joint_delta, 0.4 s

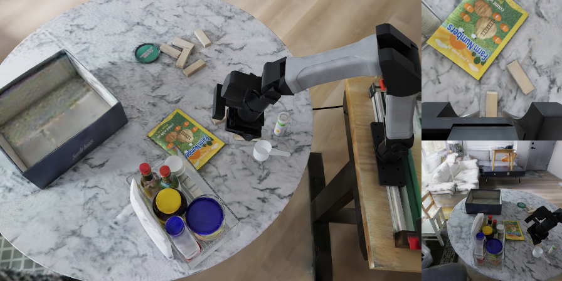R joints -4 113 81 -40 -2 -5, 397 -29 36, 32 1 -95, 1 -100 0, 47. Camera 468 454 905, 4 -46 -89, -100 -7 -1

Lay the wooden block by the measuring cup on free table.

R502525502523502511501
